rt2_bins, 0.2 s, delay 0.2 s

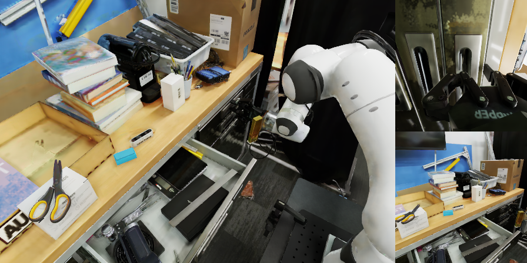R 607 -434 246, 100 4 0, 0 -1 100, 38. Camera 200 377 935, 43 -58 -69, -80 -60 0

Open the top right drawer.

0 128 128 128 128 128 128 153
